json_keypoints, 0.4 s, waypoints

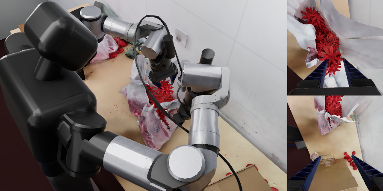R 382 -263 344, 18 22 -96, 96 -25 12, 103. L 483 -3 233, 25 1 -97, 93 -28 23, 53. Camera -114 -619 1141, 40 52 -75, 80 -61 0
{"right": {"points": [360.6, -289.3, 459.5, 322.8, -247.5, 337.0, 440.9, -278.7, 351.6]}, "left": {"points": [453.6, -5.0, 349.7, 517.5, -13.8, 242.1, 449.3, 6.8, 224.9]}}

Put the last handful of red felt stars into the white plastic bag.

{"right": {"points": [360.6, -289.3, 459.5, 322.6, -247.5, 337.0, 441.0, -278.8, 351.7]}, "left": {"points": [464.0, -2.0, 264.2, 509.0, -4.1, 151.7, 478.0, 5.3, 144.0]}}
